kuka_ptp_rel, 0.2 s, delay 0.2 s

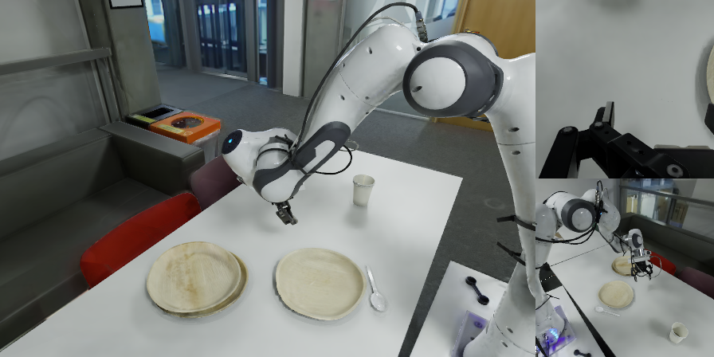R joints -3 31 5 -106 -40 118 -13, 583 -104 123, -17 -56 -81, -67 67 -32, 88. Camera 131 591 727, 53 -67 -51, -78 -62 0

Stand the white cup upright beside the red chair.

PTP_REL {A1 -1.21, A2 0.42, A3 -0.60, A4 0.57, A5 0.04, A6 -0.14, A7 -2.65}
